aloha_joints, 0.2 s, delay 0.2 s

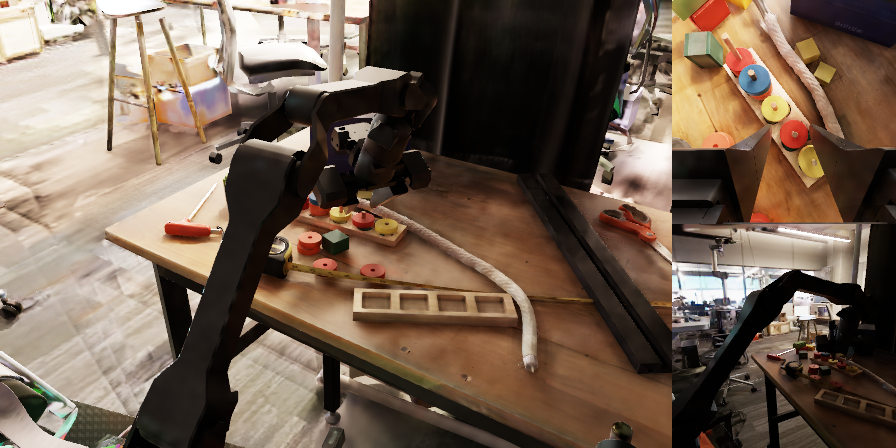R joints -3 130 119 -63 -23 -52, 509 37 46, 29 38 -88, 79 -61 0, 43. Camera -299 -334 519, 77 40 -50, 46 -89 0
[-0.061, 2.270, 2.086, -1.097, -0.405, -0.909, 0.50]

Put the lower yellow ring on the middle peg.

[-0.100, 2.279, 2.097, -1.116, -0.416, -0.955, 0.50]
